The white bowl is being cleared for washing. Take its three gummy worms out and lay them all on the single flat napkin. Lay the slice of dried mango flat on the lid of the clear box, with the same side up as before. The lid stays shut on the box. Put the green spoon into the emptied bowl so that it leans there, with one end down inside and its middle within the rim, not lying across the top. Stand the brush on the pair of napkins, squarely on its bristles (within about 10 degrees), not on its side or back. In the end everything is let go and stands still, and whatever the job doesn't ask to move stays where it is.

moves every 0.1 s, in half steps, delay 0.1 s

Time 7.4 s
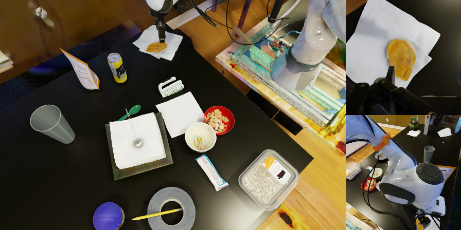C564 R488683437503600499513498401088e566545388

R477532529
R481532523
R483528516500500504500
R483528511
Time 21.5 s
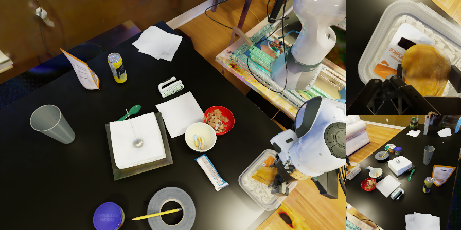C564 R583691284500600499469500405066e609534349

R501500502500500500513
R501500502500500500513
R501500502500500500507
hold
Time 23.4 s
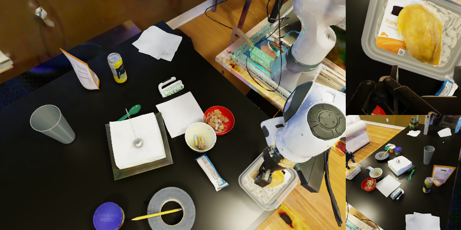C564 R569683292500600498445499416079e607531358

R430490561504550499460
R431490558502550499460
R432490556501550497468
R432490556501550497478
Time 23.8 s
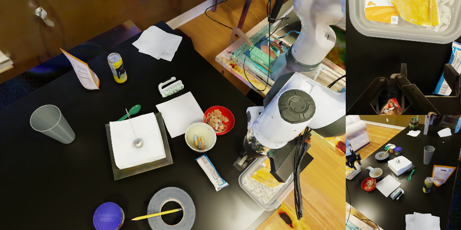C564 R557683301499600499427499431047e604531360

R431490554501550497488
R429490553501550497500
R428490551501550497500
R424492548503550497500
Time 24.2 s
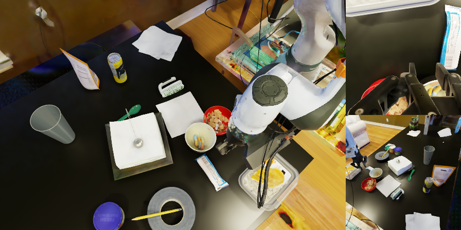C564 R546683309499600498413498450034e602531362

R424494546503548497500
R446496531503536497500
R450504527504532499500
R455508522506532498500
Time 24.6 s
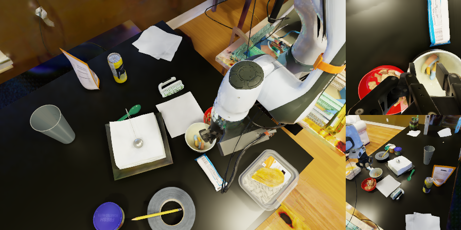C564 R536682316499600498405498468034e599531363

R455510522505530496500
R462510518505524496500
R467514513503522497500
R474518510503520497500
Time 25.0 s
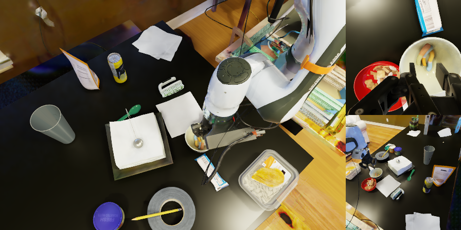C564 R531683319499600498402499479034e597532361

R477520507504520499500
R479520506504518499500
R480520504504516499500
R479518502502516499500
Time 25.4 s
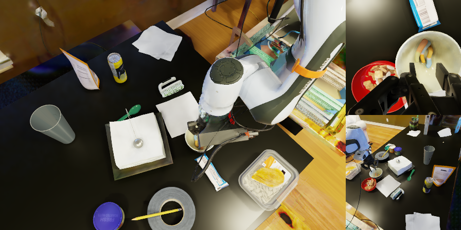C564 R530686321500600499401500486034e596533359

R477518503503516501500
R478516500503514501500
R484512498503510501500
R487508494503508501500
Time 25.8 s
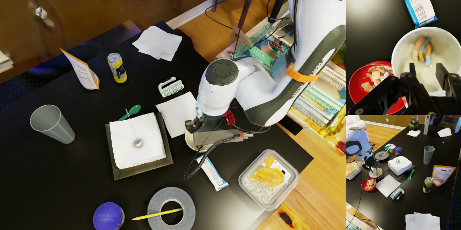C564 R528688322500600500400500490034e594534357

R489504494500506500500
R491502493
R491502493
R493502492
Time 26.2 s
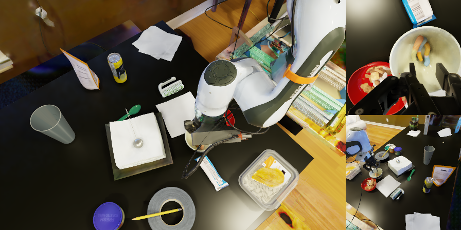C564 R527688322500600499400500492034e594535357

R496502495
R499502496
hold
hold
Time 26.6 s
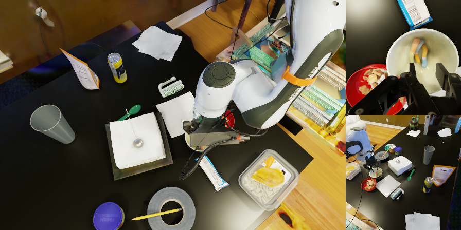C564 R526688321500600499400500493034e593536356

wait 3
R504516500502502499500
R508534499502506499500
R508550499500506500500
R504562499
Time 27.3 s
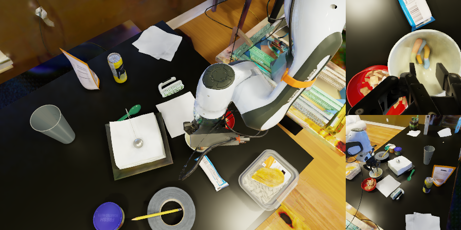C564 R528691321501600500400501496034e592537354

R496562501
R492558501
R488548503
R487538501
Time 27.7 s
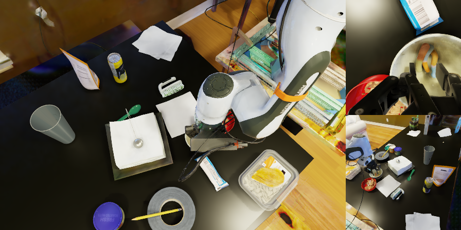C564 R529699321501600500400501498034e588541350

R489530500
R489522500
R492518501
R492516501
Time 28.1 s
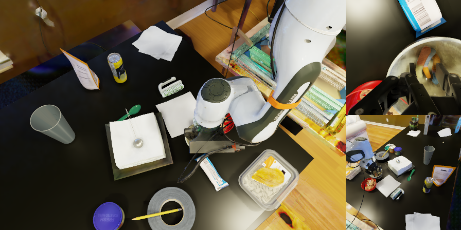C564 R528703321501600500400501498034e585544347

R492516501
R493516503
R494516502
R497518503
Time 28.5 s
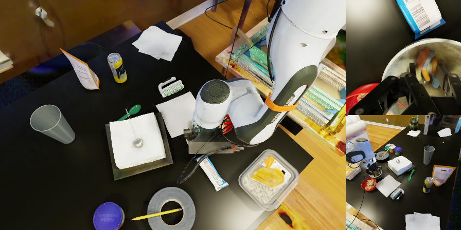C564 R528705321501600499400501498034e584545347

R500518504
R503520507
R505518507
R505518507
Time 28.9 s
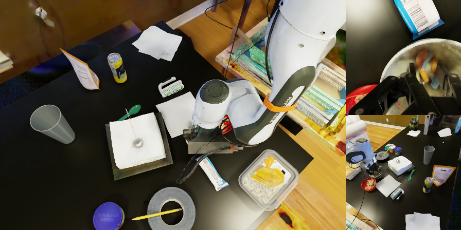C564 R527705321501600499400501498034e584545347

R505518507
R505518507
R505518507
R505518507
R505518507503496501495
R502518506503496501495
R502520506
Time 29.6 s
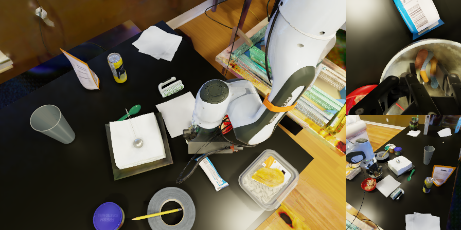C564 R527705321500600499400500498029e584545347

R507522506
R507522506
R507524508
R507524508
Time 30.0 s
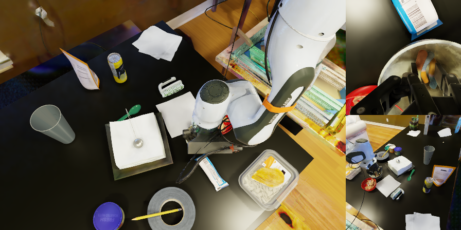C564 R527705320500600499400500498029e583546347

R507524508
R509522507504496499471
R507518506502496499471
R507514506502496499474
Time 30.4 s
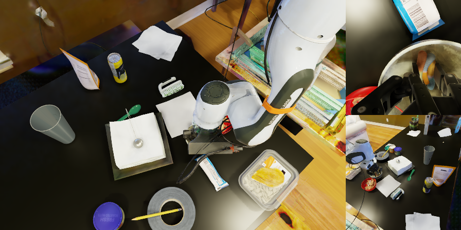C564 R527706321500600499400500498024e583546346

R507514508502496499477
R507514508502496499477
R507514508502496499478
R507514508
R507514508
R507514508
R507514508
R507514508
R507514508
R507514508
R507514508
R507514508
R507514508
R507514508
R507514508
R507492508
R507472508
R507438508
R507404508
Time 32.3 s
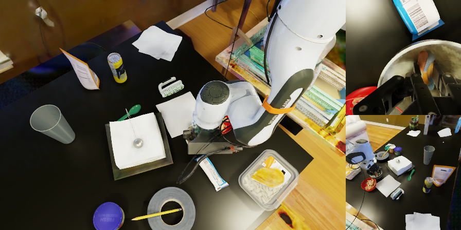C564 R527705321500600499400500498022e585545347

R507380508502504499490
R512370513499514498490
R507390534499530498490
R501412556499540498490
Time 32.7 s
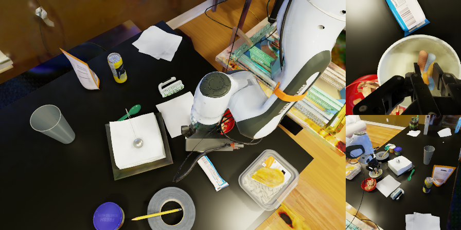C564 R524691321499600500400499503022e591539352

R494444576501548497490
R487468585501552497490
R483486587501552497490
R480496584499552498490
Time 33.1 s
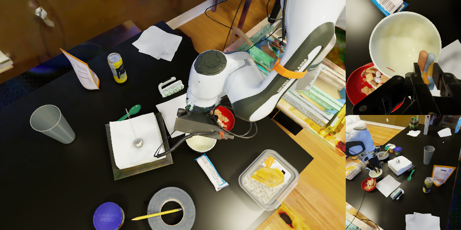C564 R520686332499600501404499528022e593535358

R478504580499554498490
R473510578499556498490
R471520577499556498490
R469528573500556500490
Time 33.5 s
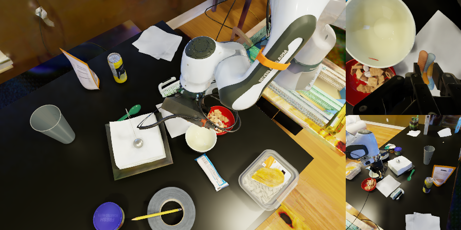C564 R517688343500600500415500553022e590536359

R464540566500556500490
R461546559501554502490
R468536539501538504490
R475540523503534503490
